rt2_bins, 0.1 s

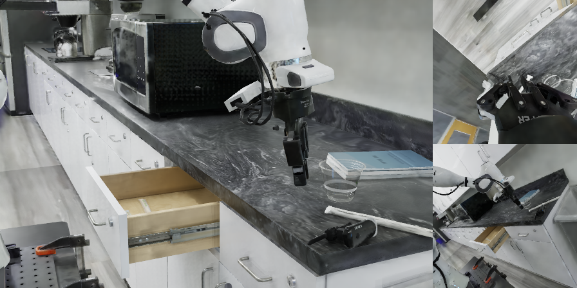R 584 -184 99, 14 -7 -99, 60 80 2, 31. Camera 101 -1004 399, 35 90 -25, 93 -36 0

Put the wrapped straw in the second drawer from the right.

0 139 125 128 131 131 120 164
